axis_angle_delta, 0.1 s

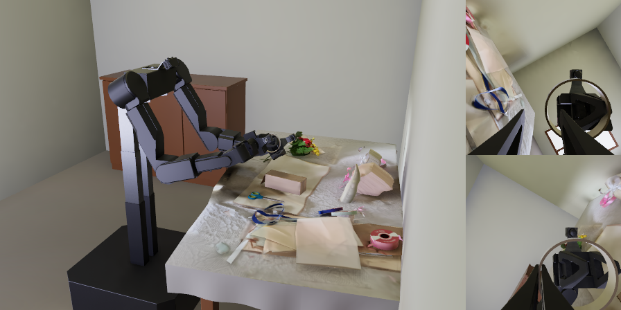R 538 -16 260, 35 92 19, 49 -1 -87, 3. L 574 21 188, 37 -91 18, -48 -2 88, 38. Camera 997 -1661 795, -33 88 -34, 94 35 0

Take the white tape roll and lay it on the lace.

right position: -0.9 -6.2 -2.0; rotation: -0.92 0.20 -0.33 12.3; gripper: 0.0
left position: -1.1 2.9 -0.7; rotation: 0.95 -0.03 0.30 10.3; gripper: 4.0
